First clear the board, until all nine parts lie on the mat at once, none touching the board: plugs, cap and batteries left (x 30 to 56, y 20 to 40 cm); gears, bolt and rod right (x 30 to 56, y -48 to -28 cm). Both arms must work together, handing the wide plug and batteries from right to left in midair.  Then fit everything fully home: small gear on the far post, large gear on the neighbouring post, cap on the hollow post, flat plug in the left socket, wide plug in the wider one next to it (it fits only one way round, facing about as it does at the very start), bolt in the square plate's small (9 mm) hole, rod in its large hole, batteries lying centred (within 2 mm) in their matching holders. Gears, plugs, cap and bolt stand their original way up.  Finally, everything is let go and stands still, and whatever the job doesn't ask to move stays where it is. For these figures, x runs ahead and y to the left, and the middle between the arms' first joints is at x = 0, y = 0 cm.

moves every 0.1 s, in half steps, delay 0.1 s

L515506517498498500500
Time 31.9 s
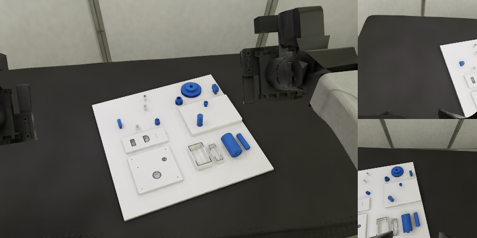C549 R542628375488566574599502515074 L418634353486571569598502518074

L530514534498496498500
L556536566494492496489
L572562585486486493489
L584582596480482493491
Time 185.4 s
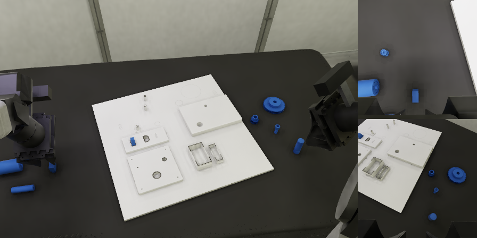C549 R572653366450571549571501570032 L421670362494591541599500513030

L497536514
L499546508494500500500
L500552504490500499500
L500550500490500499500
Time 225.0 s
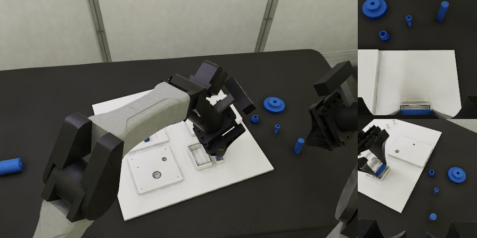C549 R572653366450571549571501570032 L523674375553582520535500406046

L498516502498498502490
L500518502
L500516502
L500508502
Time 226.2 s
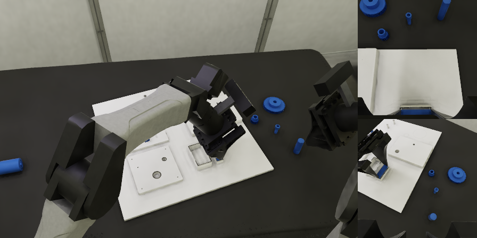C549 R572653366450571549571501570032 L523677375553583519535499406046

L498504500
L498504500
L498504500
L498504500
L498502500
L496502500
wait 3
L498502500
L498502502
L496502506
L498502506
L498504504
L498504504
L498504504
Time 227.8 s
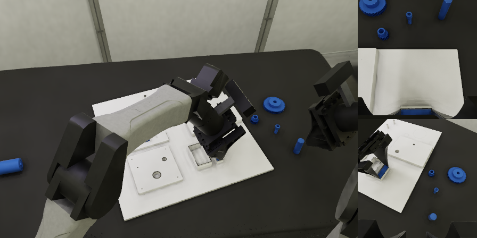C549 R572653366450571549571501570032 L523677376553583519535499406046

L498504504
L498504504
L498504504
L498504504
L498504504
L498504504
L498504504
L498504504
L498504504
L498504504
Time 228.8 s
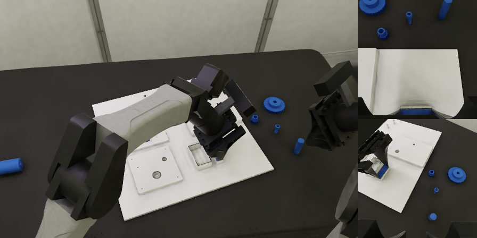C549 R572653366450571549571501570032 L523677376553583519535499406046

L498504504
L498504504
L498502502500500500515
L498500502500500500515
L498500502500500500512
L498492504
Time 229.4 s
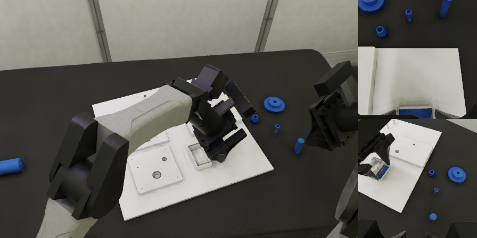C549 R572653366450571549571501570032 L523678376552583518535498406063

L504476502
L504476502
L506458504506502494500
L506440506509502493500
L504420506511502491500
L504402506513500491500
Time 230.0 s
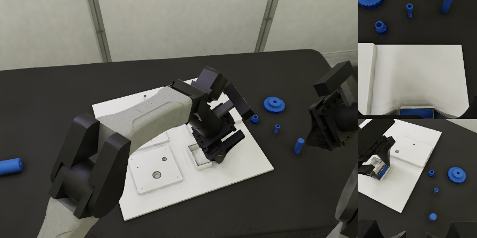C549 R572653366450571549571501570032 L523680376551584518535498406059

L496362504517498487500
L488322503523494482500
L438330498521478483500
L385364486513462489500
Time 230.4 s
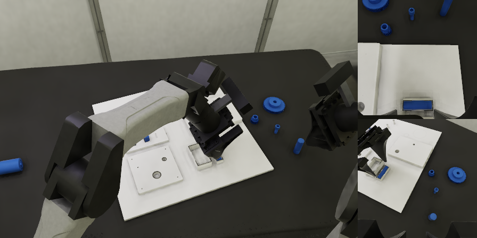C549 R572653366450571549571501570032 L520672376551583520537500407059

L343424475502448494500
L329474472494440498500
L330492464492440499505
L336486463494440498505
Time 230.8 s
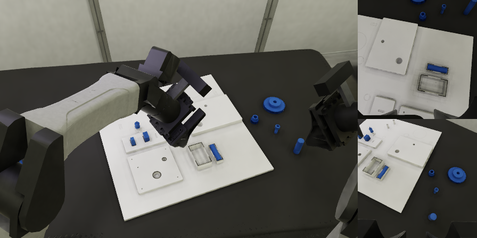C549 R572653366450571549571501570032 L498663375547582533556502417059

L342472465500440496500
L342464469504440494500
L342468469504442496500
L342476467502442496500
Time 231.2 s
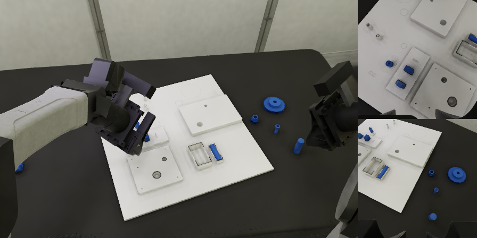C549 R572653366450571549571501570032 L469666371532585541579500439064

L344482467502444496505
L346482465502444498505
L346476469504444498505
L348472472506444498500
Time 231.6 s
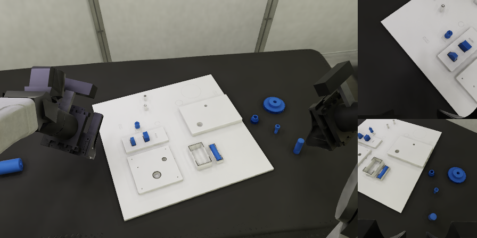C549 R572653366450571549571501570032 L436668367514587547596500472069

L350472468506446498500
L354474464504448498500
L378476466504454500500
L400478471504462500500
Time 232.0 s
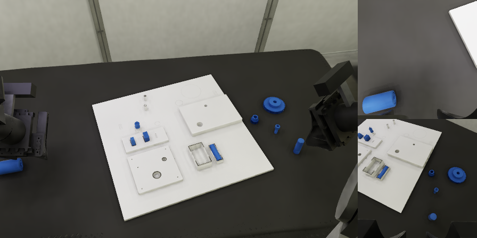C549 R572653366450571549571501570032 L408668363498588548600501503070

L429476483504470500500
L442476492504476498500
L468474502506484498500
L488472505508492499500
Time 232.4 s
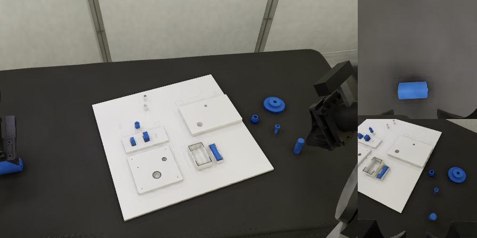C549 R572653366450571549571501570032 L394668359490588545598502519070

L503472508508496499500
L507472509508498499500
L507472509508498499500
L507472509508498499500
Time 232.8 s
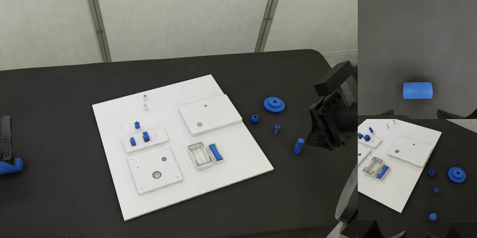C549 R572653366450571549571501570032 L393668359489589545598502521070

L505474508508500501500
L505476508508500501500
L506478506506500500500
L506480504506502500500
